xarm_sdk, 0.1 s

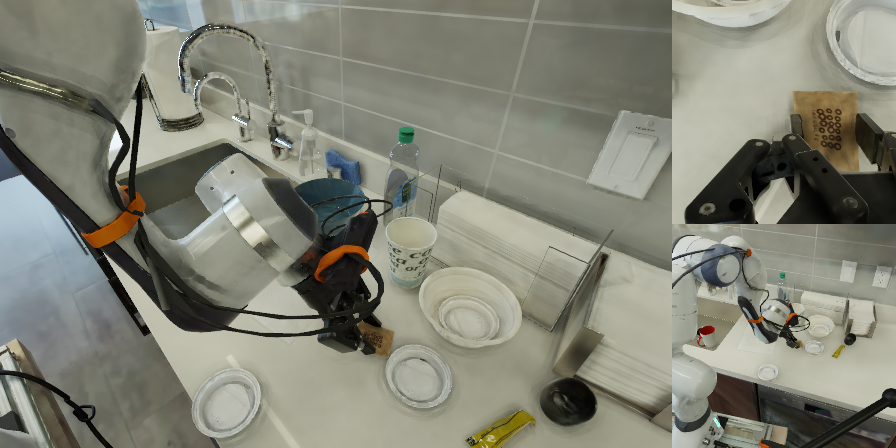R 490 -276 13, 26 -52 -81, -90 -43 -1, 46. Camera 221 -464 497, 57 54 -62, 66 -75 -4
arm.set_servo_cartesian([489.7, -275.9, 13.5, -179.1, -35.8, -64.9])
arm.set_gripper_position(441)

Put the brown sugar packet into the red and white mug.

arm.set_servo_cartesian([486.8, -272.6, 18.1, -179.8, -35.9, -63.8])
arm.set_gripper_position(323)
